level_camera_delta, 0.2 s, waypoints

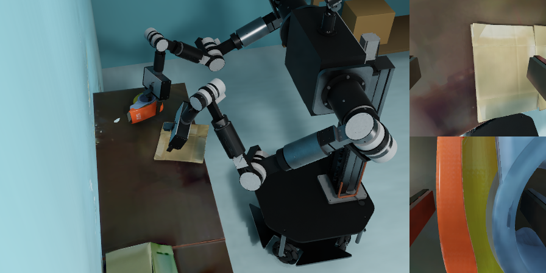R -217 1482 1719, -16 97 -20, -58 7 81, 61. L -119 1347 1390, -33 88 33, 18 -29 94, 74. Base. Camera 1516, 0 69 72, 100 0 0

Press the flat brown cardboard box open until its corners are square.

R502492502500500500499 L500500500500500500500 B500500500
